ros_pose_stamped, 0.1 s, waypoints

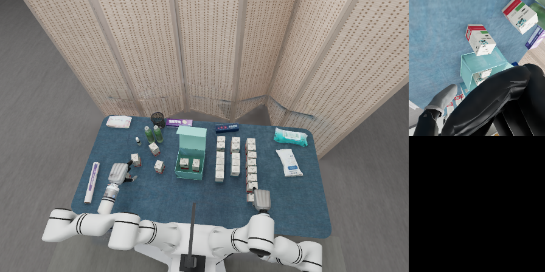R 252 -298 99, 27 38 -88, 95 3 31, 37, tips -21 97 123, -32 132 134, -30 88 80, -45 93 66, -61 88 57. L 314 353 212, 40 -59 -70, 90 11 42, 53, tips -4 84 134, 11 133 144, 18 90 83, 33 90 74, 51 91 69. Camera -86 -44 1317, 50 4 -86, 7 -100 0
right_pose: {position: {x: 0.2516, y: -0.2982, z: 0.0993}, orientation: {x: -0.653, y: -0.718, z: -0.238, w: 0.026}}
right_gripper: {position: 0.0369}
right_thumb: {thumb_x: -0.0205, thumb_y: 0.0966, thumb_z: 0.1233}
right_index: {index_x: -0.0316, index_y: 0.1319, index_z: 0.1345}
right_middle: {middle_x: -0.0297, middle_y: 0.0876, middle_z: 0.0795}
right_ring: {ring_x: -0.0455, ring_y: 0.0927, ring_z: 0.0661}
right_little: {little_x: -0.0606, little_y: 0.0878, little_z: 0.0572}
left_pose: {position: {x: 0.3142, y: 0.3533, z: 0.2124}, orientation: {x: 0.664, y: 0.641, z: -0.064, w: 0.379}}
left_gripper: {position: 0.0527}
left_thumb: {thumb_x: -0.0043, thumb_y: 0.0838, thumb_z: 0.1335}
left_index: {index_x: 0.0112, index_y: 0.1327, index_z: 0.1443}
left_middle: {middle_x: 0.0181, middle_y: 0.0901, middle_z: 0.0833}
left_ring: {ring_x: 0.0330, ring_y: 0.0898, ring_z: 0.0737}
left_little: {little_x: 0.0512, little_y: 0.0909, little_z: 0.0692}

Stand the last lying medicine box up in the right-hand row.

right_pose: {position: {x: 0.2525, y: -0.2986, z: 0.1000}, orientation: {x: -0.655, y: -0.716, z: -0.240, w: 0.025}}
right_gripper: {position: 0.0200}
right_thumb: {thumb_x: -0.0206, thumb_y: 0.0963, thumb_z: 0.1235}
left_pose: {position: {x: 0.3140, y: 0.3531, z: 0.2127}, orientation: {x: 0.663, y: 0.641, z: -0.064, w: 0.380}}
left_gripper: {position: 0.0567}
left_thumb: {thumb_x: -0.0043, thumb_y: 0.0839, thumb_z: 0.1335}
left_index: {index_x: 0.0112, index_y: 0.1320, index_z: 0.1442}
